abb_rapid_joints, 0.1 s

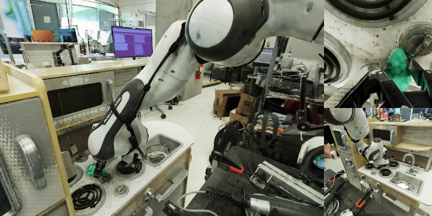R joints 0 75 10 -79 6 173 -49, 740 120 17, 33 19 -93, -68 73 -9, 38. Camera 191 367 529, 61 -70 -37, -75 -66 3
MoveAbsJ [-0.1,75.1,10.2,-78.7,6.0,173.4,-48.7], vmax, fine, tool0;
g_MoveTo 37.6;

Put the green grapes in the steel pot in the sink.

MoveAbsJ [-1.1,69.7,10.5,-85.4,6.2,174.3,-48.8], vmax, fine, tool0;
g_MoveTo 19.6;
